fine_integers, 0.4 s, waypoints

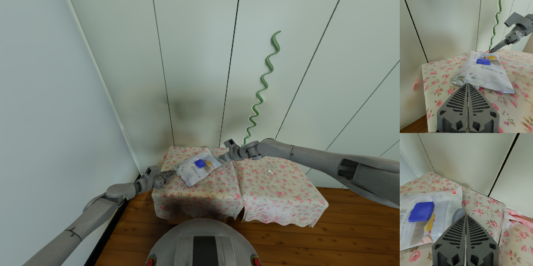R 654 -133 43, 58 35 -74, 52 -86 0, 0. L 533 188 20, 69 -59 -43, -65 -76 0, 0. Base. Camera 41 25 655, 84 -1 -54, 0 -100 1
65440,-13307,4287,-26582,-7437,-10395,0,53285,18786,1968,22349,-8200,14166,0,0,0,0

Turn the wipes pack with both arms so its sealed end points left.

63362,-14180,4106,-26530,-7390,-10687,0,58893,19981,2168,22655,-7762,14291,0,0,0,-1
